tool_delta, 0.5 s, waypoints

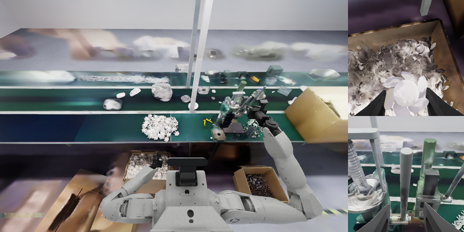R 521 666 643, -7 22 97, 100 1 7, 39. L -142 1442 577, 15 77 61, 97 0 -23, 46. Camera 1126, 1 77 64, 100 -1 0

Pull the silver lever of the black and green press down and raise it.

R505501496501502500501 L499481508503501499494
